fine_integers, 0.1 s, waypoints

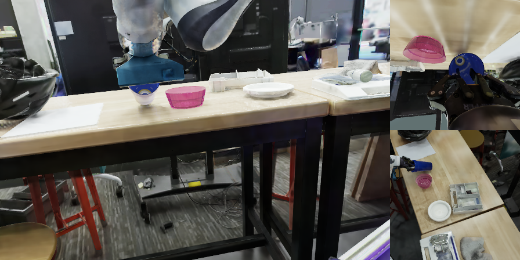R 609 327 96, 78 -24 -57, 30 95 1, 37. Camera -78 578 173, 82 -48 -32, -53 -85 -8
60859,32732,9597,3334,21575,-1673,3676

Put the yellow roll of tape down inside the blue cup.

64784,31471,10597,3341,21729,-1707,3707
